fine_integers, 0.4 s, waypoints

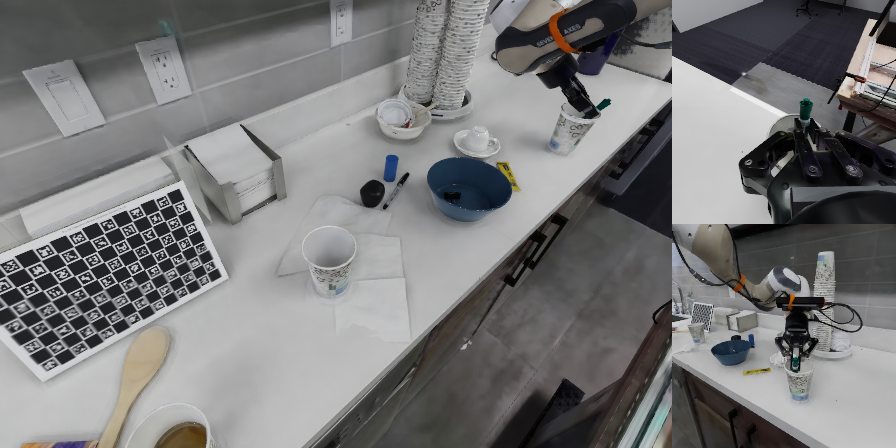R 466 -370 122, -70 -40 -60, -52 85 4, 16. Camera 267 607 556, 52 -44 -73, -64 -77 1
46634,-36970,12178,6203,-21335,2640,1608

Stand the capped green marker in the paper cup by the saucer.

47039,-37534,11884,5778,-21559,2936,0
